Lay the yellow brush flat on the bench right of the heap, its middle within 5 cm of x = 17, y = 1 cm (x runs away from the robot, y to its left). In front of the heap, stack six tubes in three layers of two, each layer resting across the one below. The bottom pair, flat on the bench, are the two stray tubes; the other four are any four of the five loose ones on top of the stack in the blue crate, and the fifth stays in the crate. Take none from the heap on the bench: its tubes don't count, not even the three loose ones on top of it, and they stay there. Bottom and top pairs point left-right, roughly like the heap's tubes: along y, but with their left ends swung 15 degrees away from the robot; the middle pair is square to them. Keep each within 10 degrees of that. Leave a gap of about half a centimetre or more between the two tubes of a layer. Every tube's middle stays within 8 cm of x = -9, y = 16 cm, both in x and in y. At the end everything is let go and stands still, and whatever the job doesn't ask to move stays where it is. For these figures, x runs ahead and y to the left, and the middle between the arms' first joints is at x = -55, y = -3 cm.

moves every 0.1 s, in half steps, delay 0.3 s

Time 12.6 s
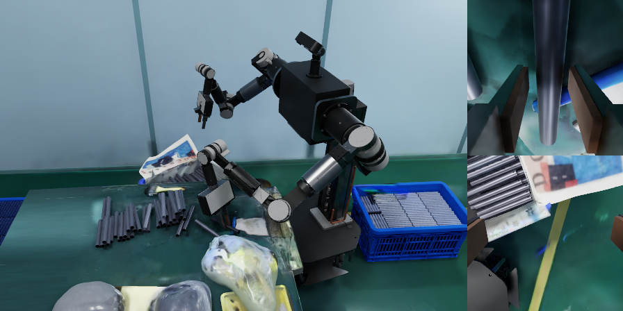C534 R452789748481598490466503594074e487789790 L493786545527594477565500576017e542749528

L500500500500500500494
L500500500500500500495
hold
hold
hold
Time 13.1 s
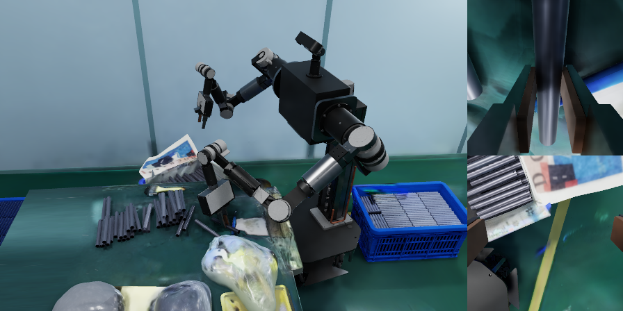C534 R452789748481598490466503594074e487789790 L493786545527594477565500576014e541748528

hold
L500486500
L500474500
L498454516502508501490
L498438533504514501490
L497462578505532504490
L496490614507550505490
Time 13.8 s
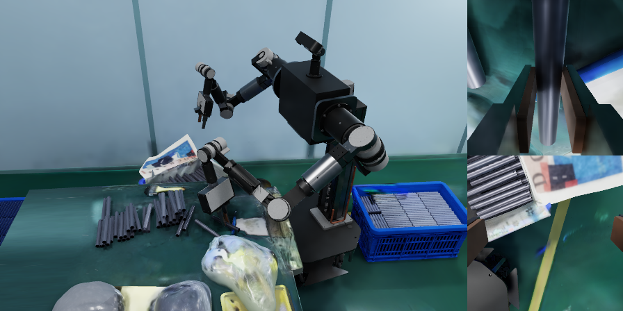C534 R452789748481598490466503594074e487789790 L493781547526594477566500575014e540747530

L499500630507556503490
L500500632507558503490e478516581
L499500628507556505490e482516583
L499500623507552505490
L498522591506538502490
